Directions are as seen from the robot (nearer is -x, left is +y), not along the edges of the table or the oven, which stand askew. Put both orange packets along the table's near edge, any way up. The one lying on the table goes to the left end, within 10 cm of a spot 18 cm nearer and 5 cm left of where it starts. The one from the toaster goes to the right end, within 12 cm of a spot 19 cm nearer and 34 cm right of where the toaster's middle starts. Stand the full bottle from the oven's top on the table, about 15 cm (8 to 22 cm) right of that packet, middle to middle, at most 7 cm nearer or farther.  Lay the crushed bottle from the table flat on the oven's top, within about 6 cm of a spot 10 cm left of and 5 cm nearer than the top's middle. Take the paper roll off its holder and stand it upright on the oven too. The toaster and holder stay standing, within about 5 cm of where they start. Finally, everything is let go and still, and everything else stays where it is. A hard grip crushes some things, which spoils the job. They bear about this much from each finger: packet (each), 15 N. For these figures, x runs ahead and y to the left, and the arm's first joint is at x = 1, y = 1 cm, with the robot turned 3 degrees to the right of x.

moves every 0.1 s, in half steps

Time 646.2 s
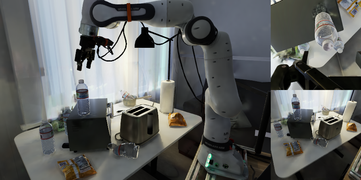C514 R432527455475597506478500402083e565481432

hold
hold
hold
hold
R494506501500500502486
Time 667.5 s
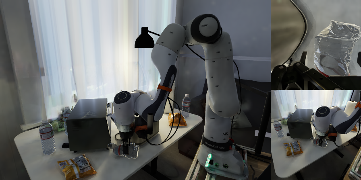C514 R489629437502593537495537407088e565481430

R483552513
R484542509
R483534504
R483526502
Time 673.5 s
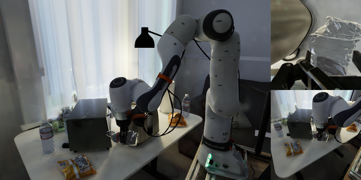C514 R486612436503594534493534406074e577477426

R511336496
R511324494
R514324493
R500348500
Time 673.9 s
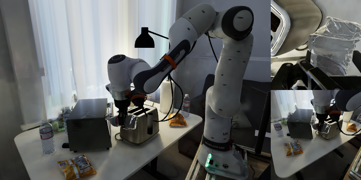C514 R485588435503594535493535407074e590474422

R484374509
R452416522
R427448535
R401478548
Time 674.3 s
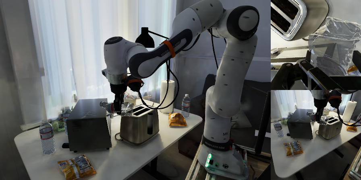C514 R479573438500593535493535407074e592474421

R382498560
R371508566
R365510566
R363508566
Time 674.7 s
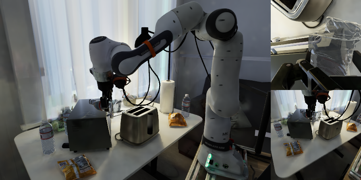C514 R462573446501594535493535406074e576477427

R361502564
R366502561
R371504558
R391516550
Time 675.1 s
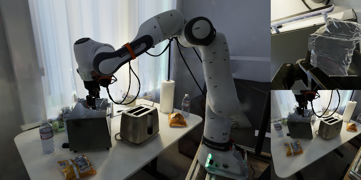C514 R444574454501594534493534406074e560484432

R411528542
R439538527
R462544516
R477538509
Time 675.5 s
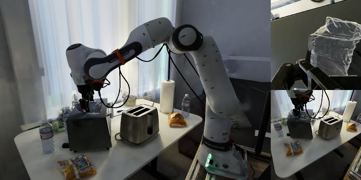C514 R436581458503594533493534406074e550490435

R486532507
R489518506
R491516504
R491516502
R491516502
R491514502
R491514502
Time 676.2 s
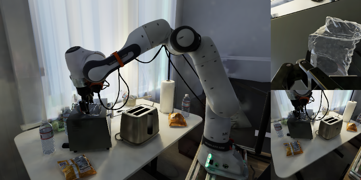C514 R435583458504594534494534406074e549491436

R491514502
R493514503
R494514501
R494514501
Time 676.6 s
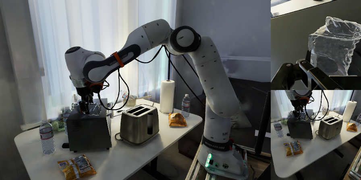C514 R435583459503594535495535406074e549491436

R494514501502502502514
R494514501502502502511
R494514501502502502511
R496512501503502503505
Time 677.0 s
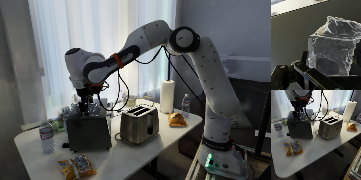C514 R434585459503594534494534406085e548492436

hold
R500492500
R502488500
R504488501
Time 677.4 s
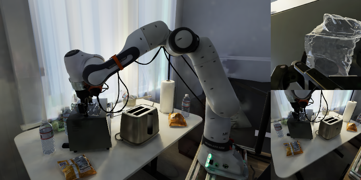C514 R434586458503593535493536407085e547492436

R503490503
R505490503
R506494501
R507492497
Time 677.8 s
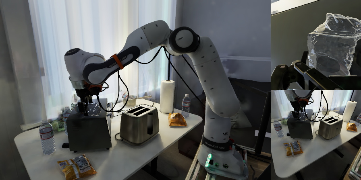C514 R433584459502593536493536407085e548492435

R505488495
R505474487
R506462483
R506444473
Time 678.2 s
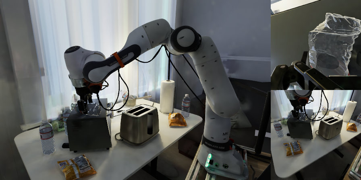C514 R433581458501593537493537407085e549491434

R506430464
R505430442495500497491
R505438423490500498491
R508458397488498499487
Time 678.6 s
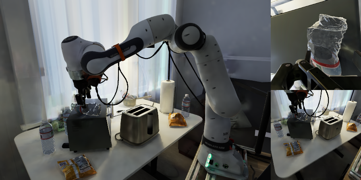C514 R434570450500593537493537407075e552489432

R512474380485498501494
R516492360483500502489
R521504349481500502494
R526514346481500504488
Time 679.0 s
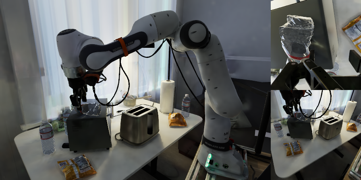C514 R434568430496595531494531405063e554487428

R525520350481498504493
R518538371482498506487
R514552390482498506493
R507578424480500508487
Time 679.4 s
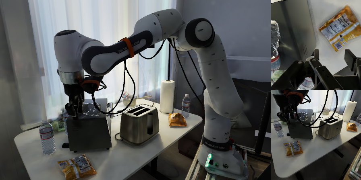C514 R436572410492597524494524403049e555486425

R501596447480500508493
R496616472480500506487
R492628488480500506492
R486634497480500506490
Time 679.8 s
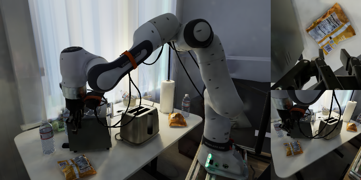C514 R435588406487598517495516401034e553487425

R484636500480500506500
R484620499480500506500
R484602499483500504500
R486574497487500503500
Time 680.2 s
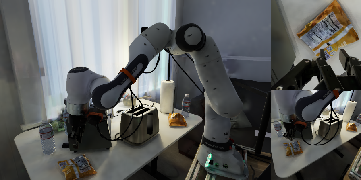C514 R434606407484598510495509401031e548491428

R489552495489500502500
R491528496493500503500
R493514496
R493506496
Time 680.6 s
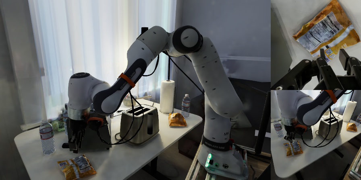C514 R433610406483598507495507400031e546493428

R494506499
R494506499
R496506499
R497506497
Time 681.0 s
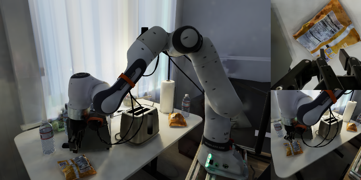C514 R433610407482598507495506400031e546493429

R497504497
R499502496
R499500496
R499498496
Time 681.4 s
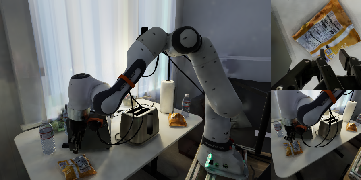C514 R433611406483598506495505400031e546493429

R498498498
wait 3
R496506501
R493512503
R486528507
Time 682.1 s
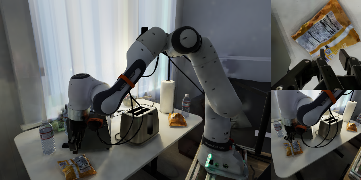C514 R432612406483598506495505400031e545494429

R481542512
R473560519
R468572524
R468572524
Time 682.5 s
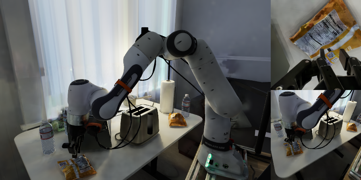C514 R430619408483598505494504400031e541497430

R471570520
R477560513
R482550508
R485540505
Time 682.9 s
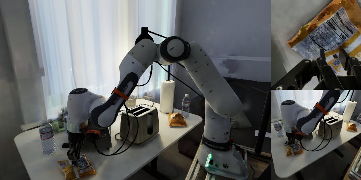C514 R428628409484599504494503400031e536503432

R489532506
R491524504
R493522505
R495518503
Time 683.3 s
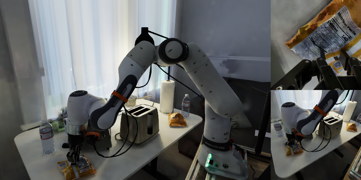C514 R427630410483598504495503400031e535504432

R495518503
R500520500
R505520495
R516522485
R526522475
R541526462
